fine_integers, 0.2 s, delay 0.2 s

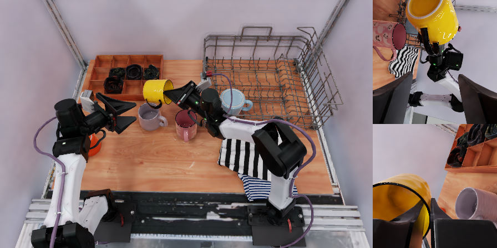R 396 92 216, 69 73 0, 34 -32 -89, 6. L 269 200 280, 72 -65 -23, 16 -17 97, 68. Camera -166 -1 948, 50 3 -86, 2 -100 -2
39638,9199,21575,-16365,2273,-9626,643,26909,20023,27972,16981,7335,6085,6792

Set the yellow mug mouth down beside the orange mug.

36243,6579,26649,-14452,2466,-8346,0,26908,17565,31671,15731,7568,5471,6839
